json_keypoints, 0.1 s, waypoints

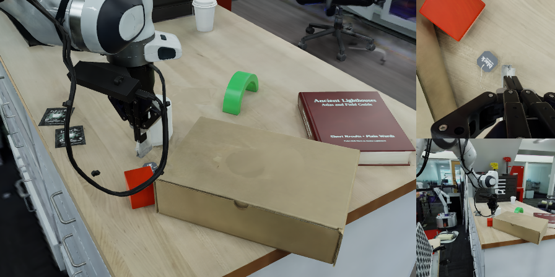R 581 281 72, 0 0 -100, -27 96 0, 3. Camera 196 -361 590, 54 61 -58, 75 -66 0
{"arm": {"points": [581.0, 281.0, 192.2, 584.2, 269.4, 72.2, 577.9, 291.6, 72.1]}}

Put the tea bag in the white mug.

{"arm": {"points": [573.7, 277.8, 217.4, 576.4, 267.7, 97.4, 570.5, 287.0, 97.4]}}
